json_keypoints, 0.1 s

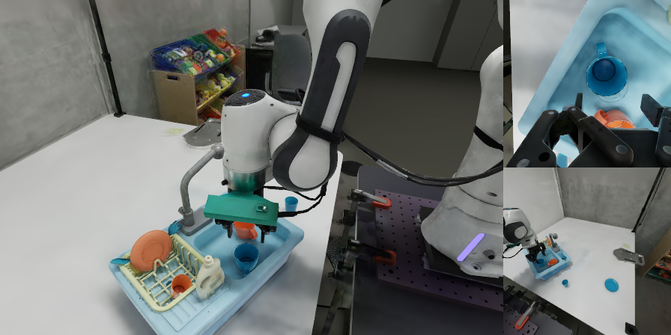R 449 108 121, 0 -1 -100, 99 14 0, 75. Camera 289 549 640, 26 -78 -57, -95 -32 0
{"arm": {"points": [448.4, 108.5, 241.2, 402.1, 101.1, 121.1, 495.6, 114.2, 121.3]}}

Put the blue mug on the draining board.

{"arm": {"points": [447.4, 100.8, 231.4, 400.7, 93.1, 111.4, 494.2, 108.3, 111.4]}}
